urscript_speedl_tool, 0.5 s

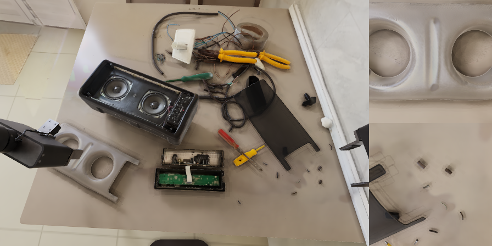R 402 475 103, -1 100 3, 2 3 -100, 80. L -296 474 149, 12 97 22, 90 -2 -43, 79. Camera 588, 0 91 41, 100 0 0

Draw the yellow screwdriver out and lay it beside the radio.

speedl(in_tool([-0.447, -0.075, 0.097, -0.06, 0.02, -0.96]), a=5) # right
rq_move(0) # right
speedl(in_tool([0.000, 0.000, 0.000, 0.00, 0.00, 0.00]), a=5) # left
rq_move(0) # left
